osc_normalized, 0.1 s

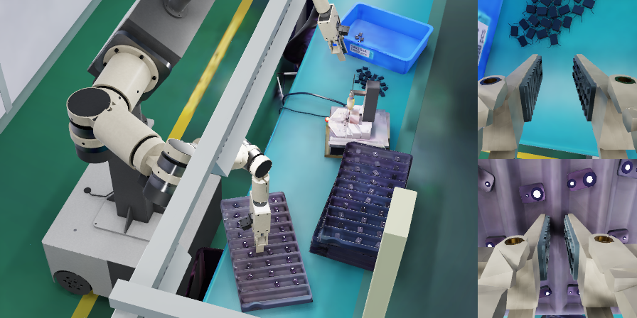R 580 -389 49, 0 0 -100, -46 89 0, 12. L 631 383 133, 35 17 -92, 8 -99 -15, 25. Base. Head 0 60. Camera 925 -1649 1761, -21 66 -72, 95 30 0

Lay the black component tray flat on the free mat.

[0.011, -0.035, -0.001, 0.000, 0.000, 0.035, 1.00, -0.001, -0.040, 0.004, 0.002, -0.002, -0.005, 0.35, 0.000, 0.000, 0.000, 0.000, 0.000]
